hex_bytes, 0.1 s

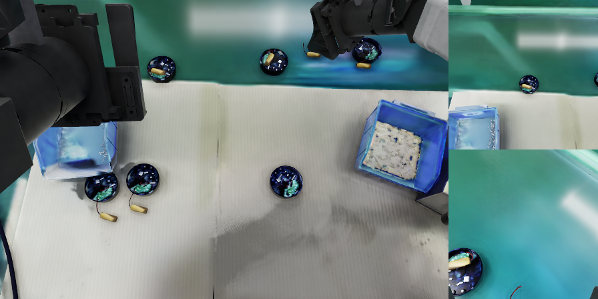R 189 501 412, -52 67 53, 68 -5 73, 39. L -138 310 185, -1 67 75, 100 0 2, 74. Camera 537, 0 94 35, 100 0 0

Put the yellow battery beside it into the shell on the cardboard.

80080080080080080078B800800800800800800010
